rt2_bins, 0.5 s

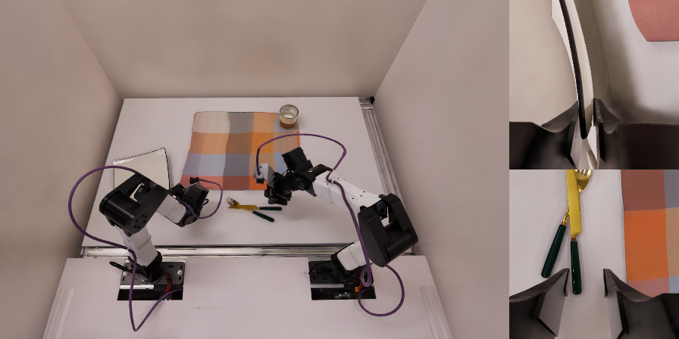R 243 -80 80, 8 70 -71, 100 -7 4, 35. L 268 335 22, 65 68 -33, -19 -28 -94, 6. Camera -170 -28 966, 51 0 -86, -1 -100 -1

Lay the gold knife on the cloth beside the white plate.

0 128 128 128 129 128 128 144 128 128 166 143 131 125 255
